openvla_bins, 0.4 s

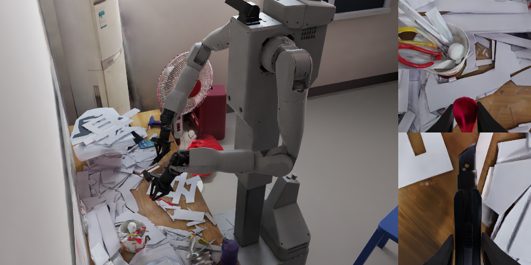R -218 124 2201, -21 96 17, -88 -27 40, 28. L -204 286 1727, -57 78 25, -39 -52 76, 23. Base. Head 0 60. Camera 1411, 0 -83 -56

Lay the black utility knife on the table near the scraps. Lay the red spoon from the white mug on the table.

140 121 136 126 112 117 64 153 123 172 137 167 125 48 128 128 128 128 128
